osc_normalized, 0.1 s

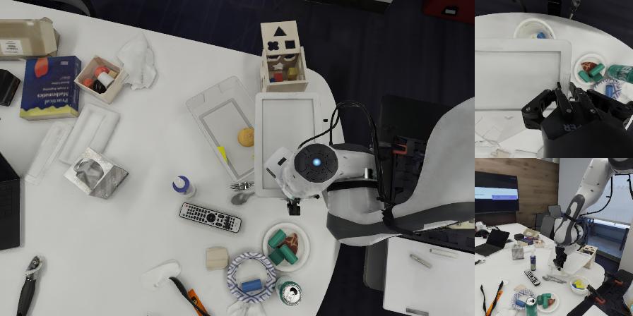R 448 88 181, -5 -1 -100, -18 98 0, 27. Camera 569 233 992, 5 -26 -96, -98 -20 0

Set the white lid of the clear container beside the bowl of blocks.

[-0.083, 0.053, -0.033, -0.002, 0.000, -0.047, 1.00]
